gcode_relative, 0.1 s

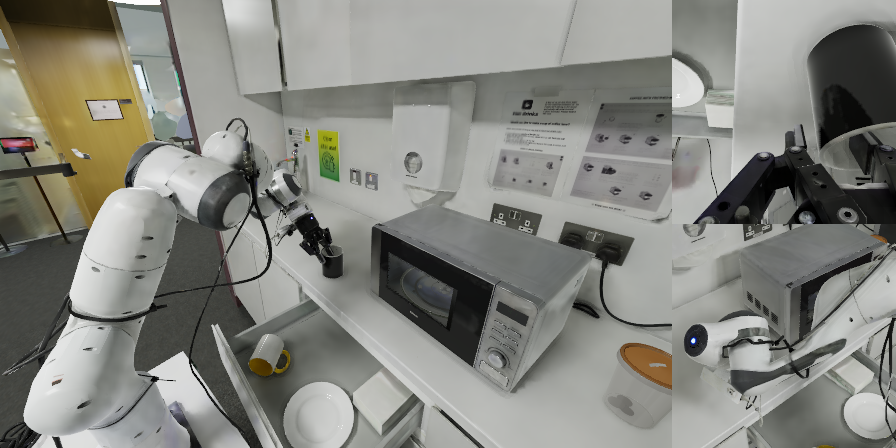R 616 59 85, 6 -60 -79, 100 7 3, 40. Camera 44 -541 593, 66 63 -42, 68 -73 -3

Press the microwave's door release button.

G91 G1 X-3.3 Y8.3 Z17.7 A0.0 B0.0 C0.0 S40.0
